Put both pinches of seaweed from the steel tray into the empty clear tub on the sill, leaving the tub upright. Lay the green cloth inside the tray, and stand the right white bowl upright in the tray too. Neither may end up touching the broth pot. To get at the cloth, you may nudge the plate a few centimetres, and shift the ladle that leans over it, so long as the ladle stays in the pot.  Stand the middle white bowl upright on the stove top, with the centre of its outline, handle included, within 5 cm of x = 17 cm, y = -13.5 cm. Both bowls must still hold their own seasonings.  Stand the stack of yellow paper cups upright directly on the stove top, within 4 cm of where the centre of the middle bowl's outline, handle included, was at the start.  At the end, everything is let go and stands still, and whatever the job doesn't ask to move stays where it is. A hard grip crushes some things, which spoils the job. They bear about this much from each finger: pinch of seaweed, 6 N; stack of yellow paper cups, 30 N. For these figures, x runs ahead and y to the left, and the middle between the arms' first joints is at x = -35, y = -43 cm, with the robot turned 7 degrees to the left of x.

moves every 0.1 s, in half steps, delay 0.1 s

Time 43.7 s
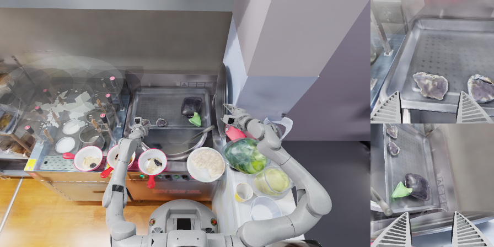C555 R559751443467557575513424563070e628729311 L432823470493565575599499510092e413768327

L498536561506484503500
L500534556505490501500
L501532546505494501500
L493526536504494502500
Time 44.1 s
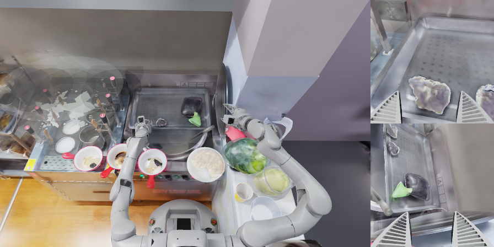C555 R559751443467557575513424563070e628729311 L432831480486563576598499518092e421765334

L496520530
L498512524503498501500
L497510518
L498512513
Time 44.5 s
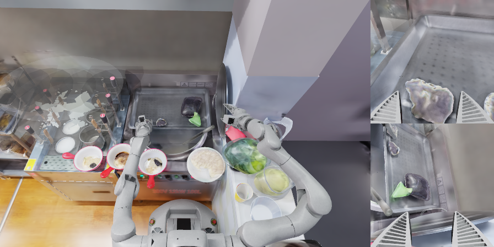C555 R559751443467557575513424563070e628729311 L431836485484562577598498521092e426761339

L498506508
L500502507
L499504505
L499504505
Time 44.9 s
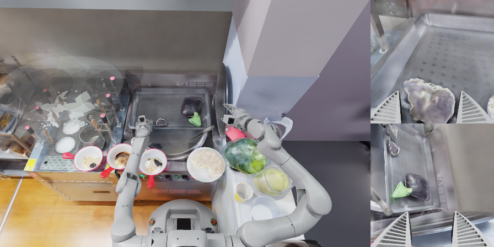C555 R559751443467557575513424563070e628729311 L431839486484562577598498521092e429759340

L499502505
L499500503500500504476
L498498501500500504476
L500498500499500503491
